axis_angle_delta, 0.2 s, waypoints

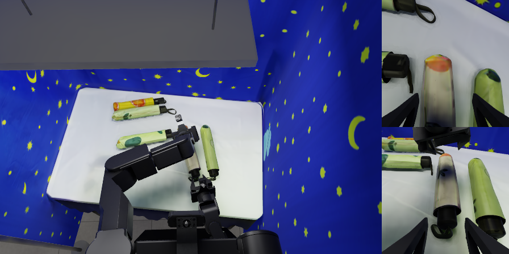R 327 -56 96, 90 21 -38, 22 -97 -1, 45. L 543 -7 96, 60 -3 -80, 22 -95 20, 65. Camera -7 2 1287, 44 -3 -90, -3 -100 1

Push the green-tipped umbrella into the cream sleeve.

right position: -1.1 -0.2 -0.2; rotation: -0.44 0.90 0.01 2.2; gripper: 4.6
left position: 0.2 0.0 0.3; rotation: -0.34 -0.92 0.18 0.4; gripper: 6.6
